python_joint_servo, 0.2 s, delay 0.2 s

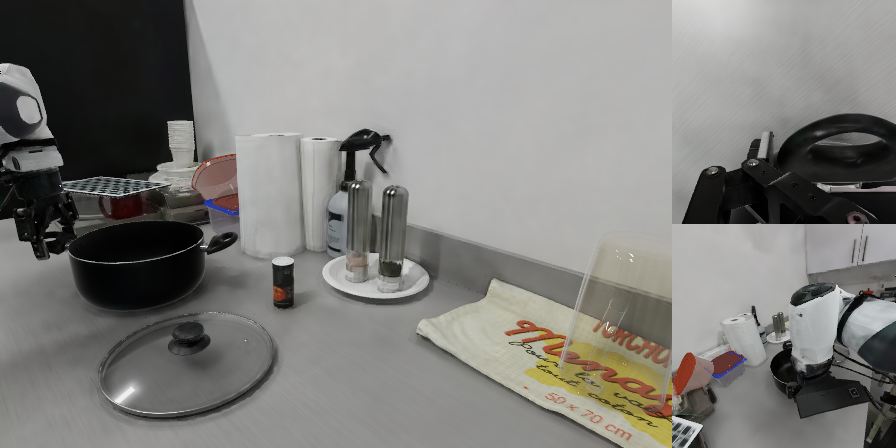R joints 34 28 3 -128 -23 154 102, 425 323 79, 7 -9 -99, 69 73 -2, 88. Camera 268 -605 399, 67 68 -31, 71 -70 2
arm.servo_j([0.595, 0.496, 0.055, -2.240, -0.410, 2.694, 1.785])
arm.gripper.move(0.088)

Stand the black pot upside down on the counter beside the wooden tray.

arm.servo_j([0.572, 0.500, 0.063, -2.245, -0.404, 2.726, 1.761])
